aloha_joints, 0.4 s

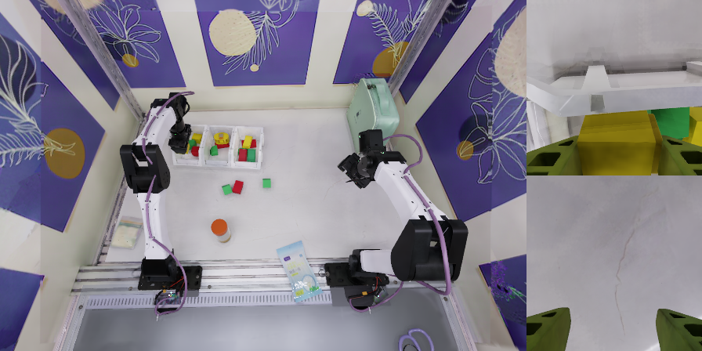R joints -1 78 57 -45 0 45, 317 -314 124, 41 -1 -91, -66 -69 -29, 50. L joints -1 136 125 -71 -8 -84, 501 321 72, 14 14 -98, 99 -10 12, 39. Camera -112 -8 853, 51 0 -86, -2 -100 -1
[-0.015, 2.378, 2.188, -1.232, -0.134, -1.469, 0.42, -0.021, 1.354, 1.000, -0.782, -0.005, 0.790, 0.54]

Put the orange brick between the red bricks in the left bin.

[-0.016, 2.416, 2.185, -1.210, -0.132, -1.473, 0.56, -0.021, 1.354, 1.000, -0.782, -0.005, 0.790, 0.54]
